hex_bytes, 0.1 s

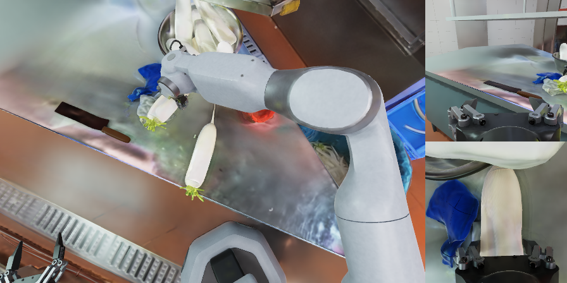R -153 735 394, -25 94 24, 77 34 -54, 73. L -410 574 -60, -20 27 94, 98 -1 22, 90. Camera 770, 0 95 30, 100 0 0

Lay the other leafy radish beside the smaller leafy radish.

7E18167AA7E87D081EA4F800800800800800800000
